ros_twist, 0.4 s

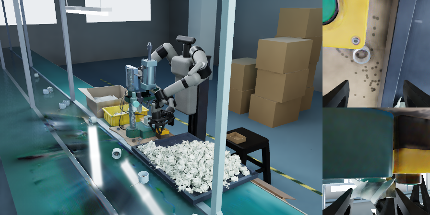R 289 114 77, 84 26 -47, -30 95 -1, 41. L 378 206 73, -1 11 -99, -7 99 11, 54. Camera 1281 1545 823, -54 -77 -34, -82 57 0

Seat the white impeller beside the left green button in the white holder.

right_twist: {linear: {x: -0.004, y: -0.009, z: 0.126}, angular: {x: 0.00, y: 0.00, z: 0.00}}
right_gripper: {position: 0.036}
left_twist: {linear: {x: 0.000, y: 0.000, z: 0.000}, angular: {x: 0.00, y: 0.00, z: 0.00}}
left_gripper: {position: 0.054}
